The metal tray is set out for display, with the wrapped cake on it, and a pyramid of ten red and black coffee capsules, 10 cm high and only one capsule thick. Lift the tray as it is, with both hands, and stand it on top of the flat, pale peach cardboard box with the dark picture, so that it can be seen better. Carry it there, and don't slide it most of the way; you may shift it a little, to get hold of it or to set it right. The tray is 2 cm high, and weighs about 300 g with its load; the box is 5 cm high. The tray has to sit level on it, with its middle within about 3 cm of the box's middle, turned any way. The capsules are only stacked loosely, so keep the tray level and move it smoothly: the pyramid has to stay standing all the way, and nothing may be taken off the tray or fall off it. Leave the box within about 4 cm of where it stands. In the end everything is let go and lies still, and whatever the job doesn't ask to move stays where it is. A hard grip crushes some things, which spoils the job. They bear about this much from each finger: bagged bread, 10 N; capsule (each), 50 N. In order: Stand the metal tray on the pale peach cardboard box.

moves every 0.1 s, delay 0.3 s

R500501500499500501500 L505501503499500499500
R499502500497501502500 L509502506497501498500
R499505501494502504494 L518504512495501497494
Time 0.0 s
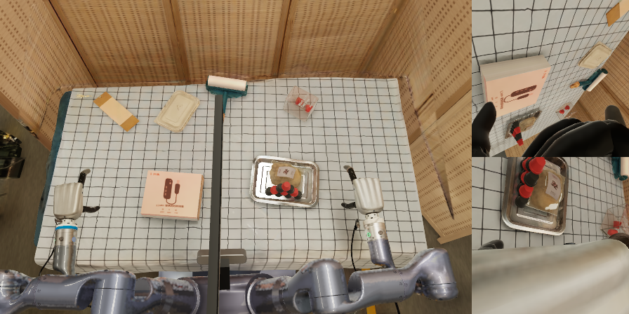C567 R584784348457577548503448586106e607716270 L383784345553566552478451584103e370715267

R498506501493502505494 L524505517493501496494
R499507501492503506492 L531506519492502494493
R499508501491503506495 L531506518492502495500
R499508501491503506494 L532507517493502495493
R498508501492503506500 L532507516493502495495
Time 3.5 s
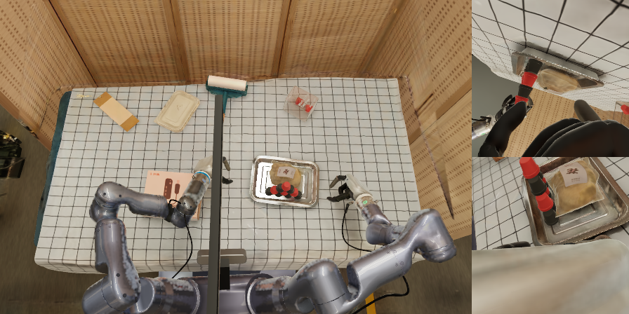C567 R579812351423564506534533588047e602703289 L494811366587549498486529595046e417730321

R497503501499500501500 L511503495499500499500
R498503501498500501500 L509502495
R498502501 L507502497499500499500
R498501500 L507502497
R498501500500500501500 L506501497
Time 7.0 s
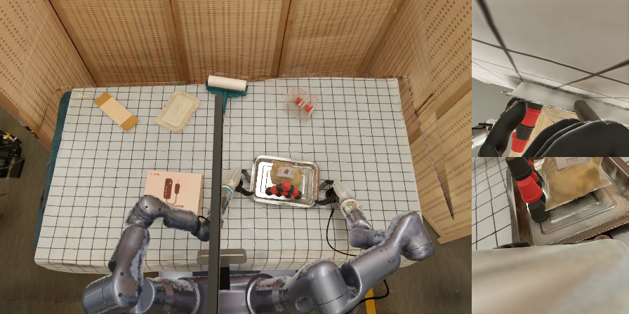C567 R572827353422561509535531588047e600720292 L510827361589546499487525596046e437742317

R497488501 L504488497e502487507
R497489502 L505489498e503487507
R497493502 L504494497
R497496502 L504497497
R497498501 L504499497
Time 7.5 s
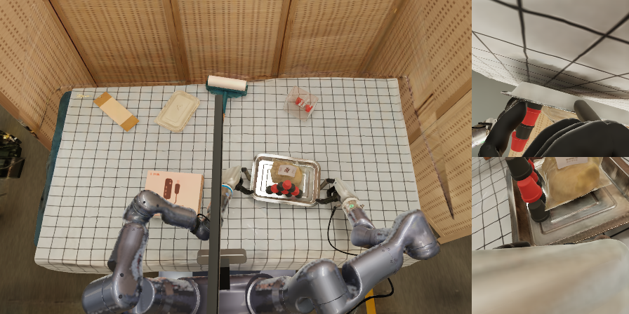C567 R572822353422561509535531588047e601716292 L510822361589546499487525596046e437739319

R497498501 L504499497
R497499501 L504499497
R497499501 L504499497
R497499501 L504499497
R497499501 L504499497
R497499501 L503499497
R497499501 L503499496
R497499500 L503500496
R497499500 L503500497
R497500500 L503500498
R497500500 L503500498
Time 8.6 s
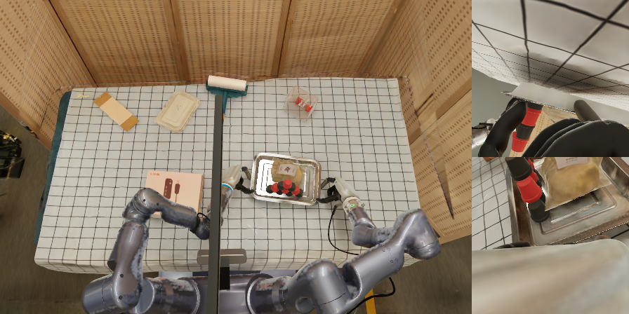C567 R572821353422561510535531588047e601714292 L511821361589546499488525596046e437737320

R497500501 L503500497
R495498501 L502498498
R493495501 L500496498
R489490503 L494491499
R485487504 L491487500
R480483505500498500500 L486483501499499499500
R477481505 L483481501
R472482507 L478482502
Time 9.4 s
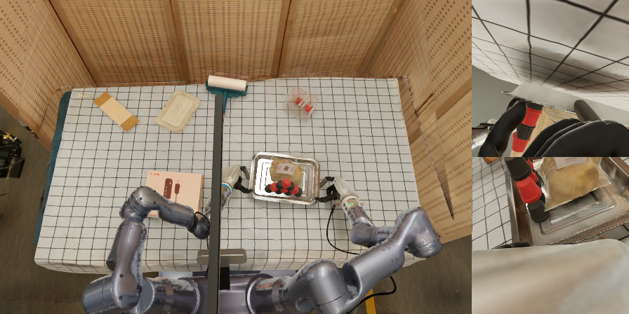C567 R569818354422562510535531588047e600712294 L508818362589546499488525596046e433735321

R469484508500498501500 L474484503500499499500
R465490507500497502500 L470490502500498500500
R463496507500497501500 L468496501501497500500
R461500506500496501500 L467499500
R461500505500496501500 L466499500500497499500
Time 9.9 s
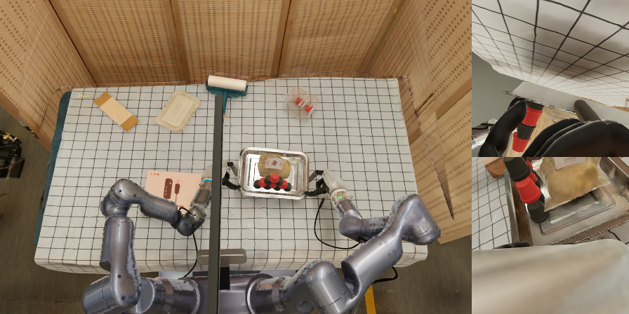C567 R557810357422562508533530590047e596707300 L495810362589546501485526595046e422729322

R462500504499496501500 L467499499
R462500504499496501500 L467499497500497500500
R462499503500496501500 L467499496500497500500
R461499502500496501500 L467499496500497500500
R461500501500496501500 L467499495500497500500
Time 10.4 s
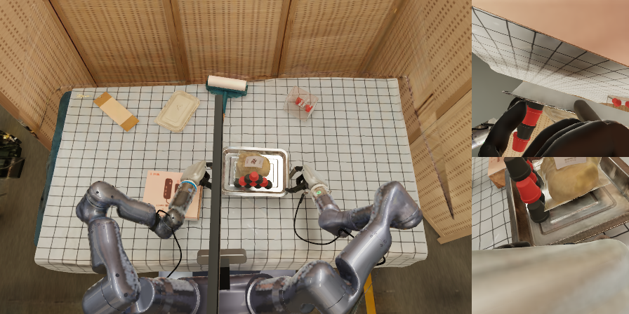C567 R540810359422562503527530591047e588709309 L478810362589546506480526594046e408726319

R462500501500496501500 L467499493500497499500
R462500500499496501500 L468499492500497499500
R462499499499496501500 L468500492500497500500
R462499498500496501500 L468500491500497500500
R462499497500496501500 L468499490500497500500
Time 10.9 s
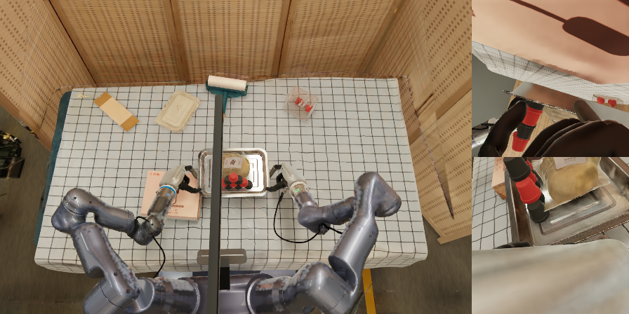C567 R522811360422562499522530593046e579713317 L460810358588546511474526593046e396723313

R462500496500496501500 L468499489500497500500
R463500496500496500500 L469499489501497499500
R463500495499496500500 L469500488500497499500
R463499494499496501500 L469500487500498500500
R464499493500496501500 L470499487500498500500
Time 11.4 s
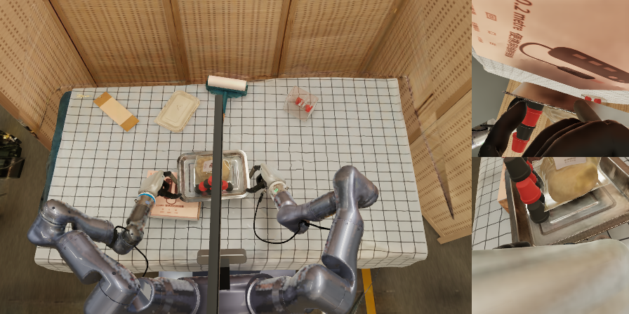C567 R507810358422562495517530594046e569716322 L445810354587546516469526591046e387720305

R464500492500496501500 L470499486500498500500
R466500491500497501500 L472500486
R467501491 L474501487500499500500
R471502492500498501500 L478502489501499500500
R475502492499497501500 L481502490
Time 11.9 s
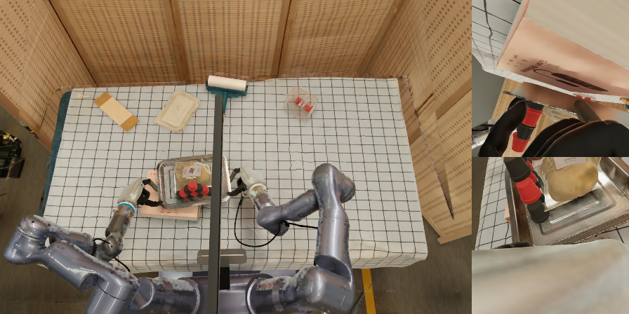C567 R489811355422562490512530595046e556719325 L428810347586546521464526590046e378716295

R480503492 L485502492500499500500
R481503493 L487502493
R484504494 L490503495
R486503495 L492503495
R489503496 L495502496
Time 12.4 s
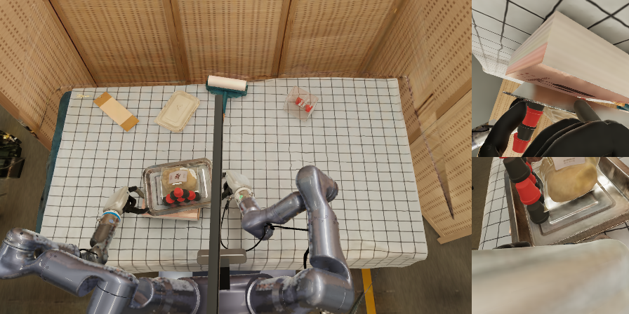C567 R479812351422562488510531595046e548723326 L418812342586546523462527589046e374714288

R490503496500498500500 L496502497
R492503496 L497502498
R492503496 L497502498
R494503497498499501500 L498502498499500499500
R494502498497499501500 L498502499
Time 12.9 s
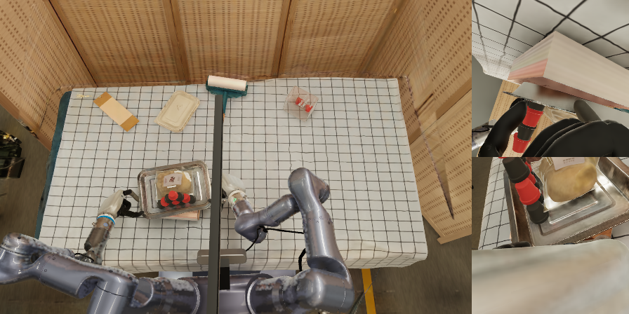C567 R475814350423562488509530595046e544725326 L414814340586546523462526589046e373714285

R495503498497499500500 L498503500498500499500
R496503499497499500500 L498503500498500500500
R497502499
R498500499
R498500499
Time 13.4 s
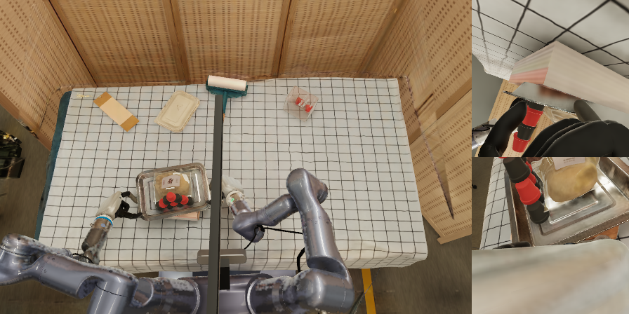C567 R474815349423562486509533594046e543725325 L413815339586546522462529588046e373714285

R498500499
R498500499
R498500499
R498500499
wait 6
R501501499 L498500500
R503502499 L496501500
R506502500 L494501499499500500500
R508501501499500500500 L492501499
R513500503498501499500 L488500499498500500505
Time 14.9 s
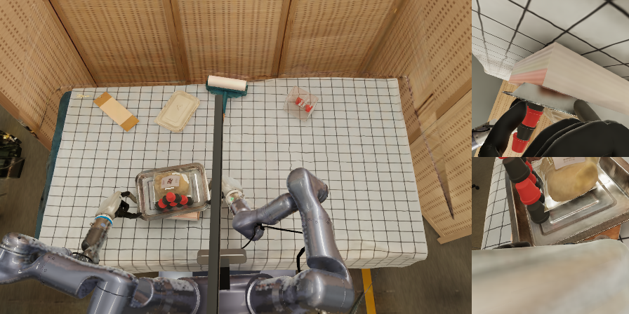C567 R473815349423561484508534594046e543725326 L413815339586546522462530588046e373713285

R519500505 L483499499499500500505
R525496507501502498517 L477494498501499501516
R528491506503502499517 L475490497503499502514
R529486507506502499521 L474485497505499502520
R530484507508502499515 L474481497507499502515
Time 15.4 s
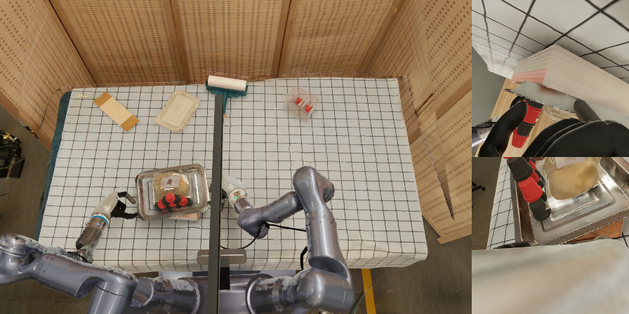C567 R477814348422560481506537593048e548723326 L409814338587544520463532588049e372710283

R526483507507502499512 L477481498506500502513
R523484507505502499507 L480481498504500502508
R516491506503502498505 L487489499503499502505
R512499505501503498500 L493496499
R508502503 L497500500
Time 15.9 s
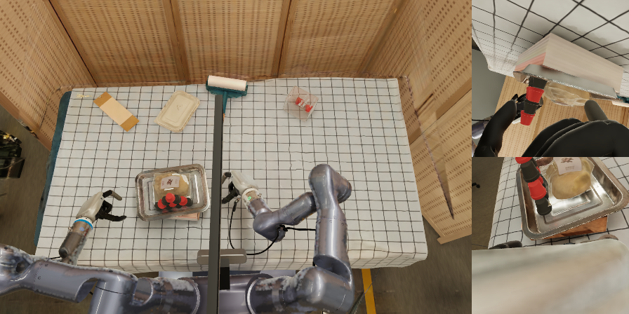C567 R486805350421560487505528596069e556719325 L399805336587544524463523590069e371705278

R507502503 L496500501
R507502504 L495500501
R507502504 L496500500
R505502503 L496500500
R504501502 L498500500
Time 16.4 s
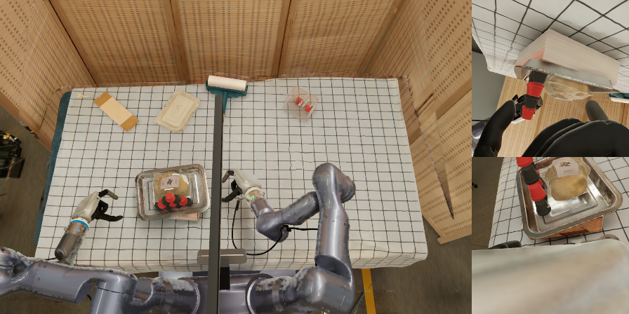C567 R487804350421560488506527596069e558718325 L398804336586544525463522590069e371704277

R503501501
hold
hold
hold
hold
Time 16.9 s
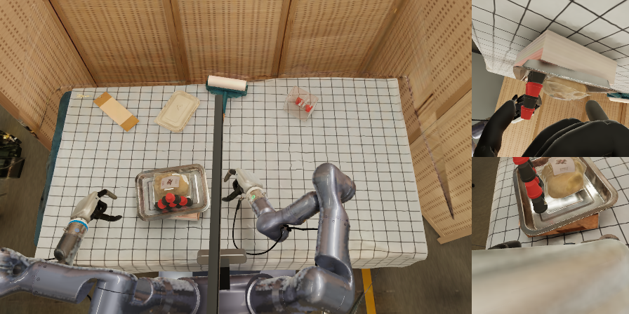C567 R489805351422561489508527596069e558718325 L398804336586545526462522590069e371704277

hold
hold
hold
hold
hold
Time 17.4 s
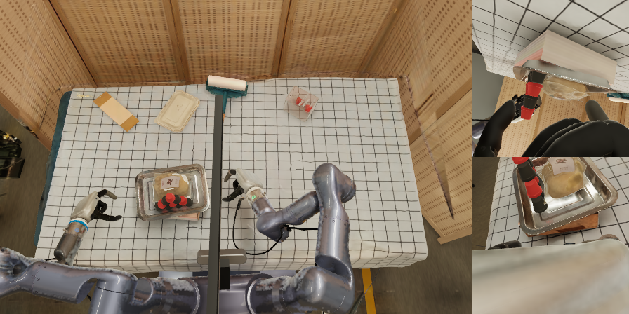C567 R489805351422561489508527596069e558718325 L398804336586545526462522590069e371704277

hold
hold
hold
hold
hold
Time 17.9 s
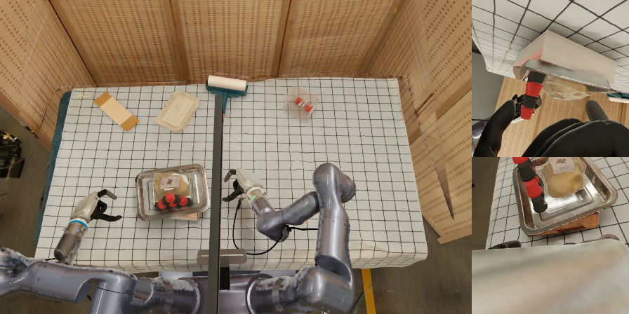C567 R489805351422561489508527596070e558718325 L398804336586545526462522590070e371704277

done
